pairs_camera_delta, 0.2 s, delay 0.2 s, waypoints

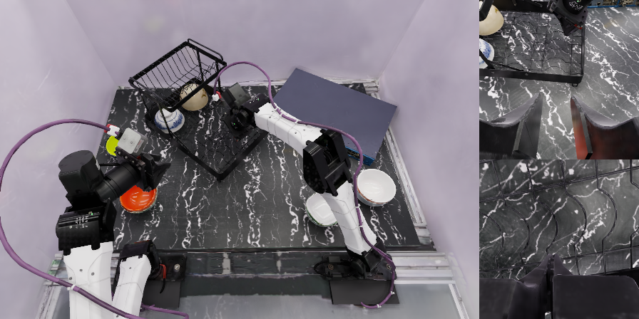R -11 -80 952, -30 12 95, 77 -55 32, 0. L -195 3 661, 55 -55 63, 83 47 -31, 31. Camera 850, -2 -51 -86

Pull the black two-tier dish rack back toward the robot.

R: position x=+2 y=+6 z=+4 rotation rx=-0.9 ry=+0.6 rz=-0.3 | L: position x=+1 y=+1 z=+1 rotation rx=+0.2 ry=+0.4 rz=+0.0 grip=-1
